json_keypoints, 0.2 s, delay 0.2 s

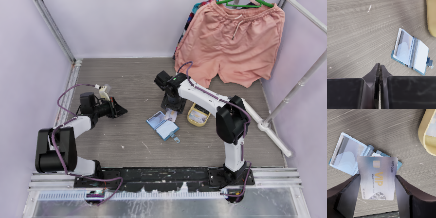R 301 -48 108, 29 -6 -96, -34 -94 -4, 53. L 318 193 87, 58 -69 -44, -39 -70 59, 0. Camera -175 -11 949, 50 1 -87, -1 -100 -2
{"right": {"points": [266.6, -40.3, 222.7, 313.1, -13.6, 109.3, 288.6, -82.4, 106.6]}, "left": {"points": [248.6, 275.9, 138.7, 314.1, 186.0, 92.4, 321.9, 200.1, 80.6]}}

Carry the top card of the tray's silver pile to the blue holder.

{"right": {"points": [270.5, 1.0, 204.4, 319.4, -0.1, 89.4, 270.4, -50.0, 90.3]}, "left": {"points": [248.6, 275.9, 138.7, 314.0, 186.0, 92.4, 321.8, 200.1, 80.5]}}
